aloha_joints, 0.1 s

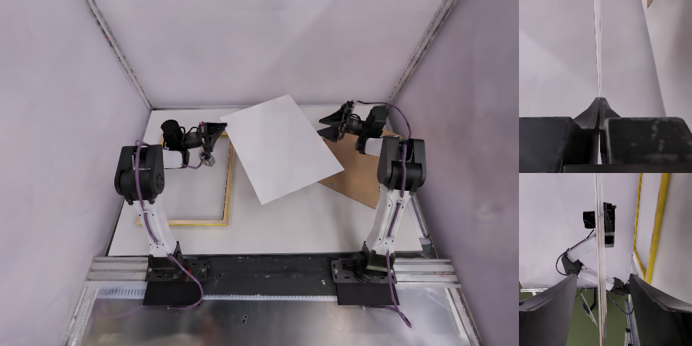R joints -9 131 80 52 -79 93, 482 -198 180, 32 95 0, -2 1 -100, 56. L joints 2 121 62 60 80 89, 478 165 185, 22 -98 1, 1 -1 -100, 1. Camera -120 10 856, 51 3 -86, 1 -100 -3
[0.043, 2.104, 1.084, 1.041, 1.393, 1.549, 0.01, -0.152, 2.280, 1.389, 0.911, -1.387, 1.623, 0.65]

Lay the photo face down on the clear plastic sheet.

[0.042, 2.103, 1.083, 1.045, 1.382, 1.550, 0.00, -0.120, 2.296, 1.438, 0.895, -1.358, 1.627, 0.65]
